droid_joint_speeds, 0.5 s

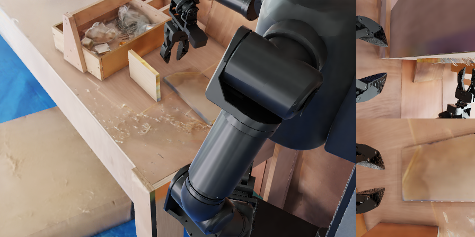R joints -42 -14 -6 -53 121 -72 51, 542 -328 51, 21 -5 -98, 46 89 6, 38. L joints -19 21 -109 -62 124 -17 -54, 136 -120 10, 31 -95 -1, 0 -1 100, 55. Camera -168 754 1037, 38 -60 -70, -84 -54 0

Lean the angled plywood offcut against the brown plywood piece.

[-0.07, 0.01, -0.02, 0.06, 0.15, -0.16, -0.03, 0.59, 0.00, 0.00, 0.00, 0.00, 0.00, 0.00, 0.00, 0.40]
